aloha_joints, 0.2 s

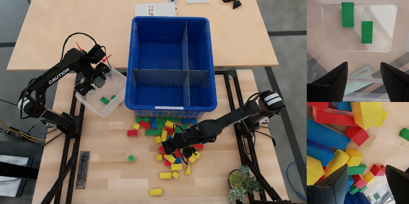R joints 18 97 59 -18 15 -104, -85 -50 100, 7 59 -81, -48 73 49, 42. L joints 54 83 72 -77 0 93, 202 313 175, 4 -3 -100, -77 63 -5, 39. Camera -304 22 1037, 42 0 -91, -2 -100 -1
[0.941, 1.440, 1.263, -1.348, -0.004, 1.623, 0.49, 0.321, 1.697, 1.033, -0.317, 0.254, -1.812, 0.53]

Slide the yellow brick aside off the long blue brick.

[0.941, 1.440, 1.263, -1.348, -0.004, 1.623, 0.48, 0.335, 1.636, 0.983, -0.390, 0.298, -2.015, 0.54]
